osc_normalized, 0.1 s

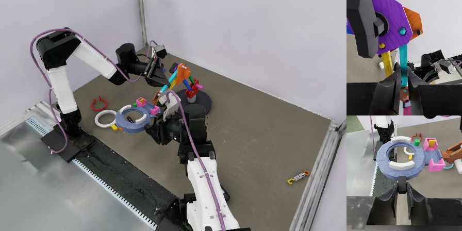R 106 -51 206, 2 98 -19, 99 -5 -15, 16. L 301 33 228, 24 -97 6, -36 -3 93, 11. Camera -230 -399 776, 54 42 -73, 60 -80 -1

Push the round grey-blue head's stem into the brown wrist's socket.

[0.009, 0.000, -0.001, -0.003, -0.004, -0.013, 1.00, 0.008, 0.001, -0.001, 0.000, 0.000, 0.000, 0.35]
